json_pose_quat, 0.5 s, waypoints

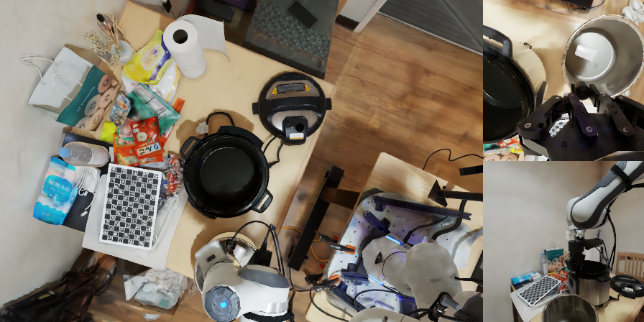R 507 169 289, 1 2 -100, -23 97 2, 27. Camera 576 -73 1238, 1 -3 -100, -91 -41 0
{"arm": {"position": [0.507, 0.169, 0.289], "rotation": [0.005, -0.117, 0.993, 0.009], "gripper": 0.027}}

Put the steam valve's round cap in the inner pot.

{"arm": {"position": [0.521, 0.262, 0.220], "rotation": [-0.004, -0.085, 0.996, -0.002], "gripper": 0.000}}
